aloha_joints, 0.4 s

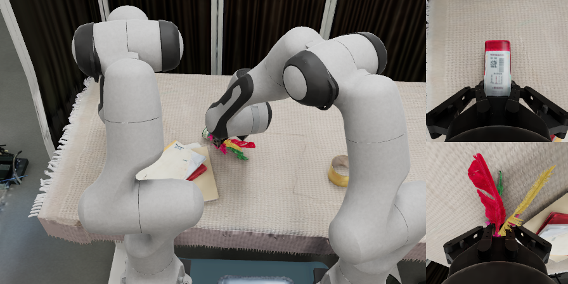R joints 31 31 5 -125 15 169 99, 495 104 26, 14 21 -97, -83 55 0, 8. L joints 8 29 5 -126 -43 170 11, 575 425 35, 30 -1 -95, -4 -100 0, 51. Camera -516 67 1098, 68 5 -73, 7 -100 0
[0.142, 0.506, 0.091, -2.204, -0.758, 2.965, 0.199, 0.60, 0.547, 0.539, 0.085, -2.181, 0.261, 2.954, 1.734, 0.09]

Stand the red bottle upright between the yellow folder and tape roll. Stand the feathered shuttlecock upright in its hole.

[0.101, 0.468, 0.141, -2.214, -0.714, 2.928, 0.149, 0.13, 0.555, 0.497, 0.075, -2.190, 0.255, 2.920, 1.743, 0.00]
